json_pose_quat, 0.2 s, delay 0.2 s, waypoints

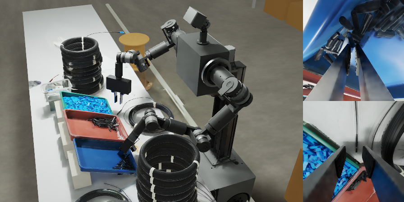R 438 -232 82, 9 8 -99, -71 71 -1, 29. L 541 186 35, 51 -16 -85, 60 77 21, 7. Camera 830 1476 1274, -28 -78 -56, -94 34 0
{"right": {"position": [0.438, -0.232, 0.082], "rotation": [0.058, -0.382, 0.922, 0.021], "gripper": 0.029}, "left": {"position": [0.541, 0.186, 0.035], "rotation": [0.276, 0.335, 0.901, 0.012], "gripper": 0.007}}

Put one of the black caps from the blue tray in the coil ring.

{"right": {"rotation": [0.057, -0.381, 0.923, 0.021], "gripper": 0.030}, "left": {"position": [0.541, 0.186, 0.051], "rotation": [0.275, 0.336, 0.901, 0.012], "gripper": 0.001}}
